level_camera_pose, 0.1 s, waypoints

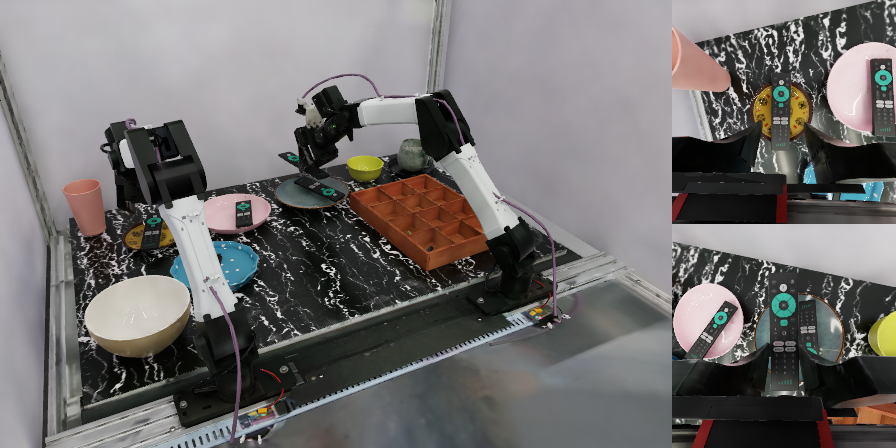R -75 584 1315, -56 64 53, 73 8 68, 44. L -452 597 1105, -15 68 71, 98 -1 22, 65. Camera 705, 0 51 86, 100 0 0
R481646579444564553573508568044 L387649526485568571598499522065

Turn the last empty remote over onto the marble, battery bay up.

R482655577450570551572502569029 L386656527484569570597499523065
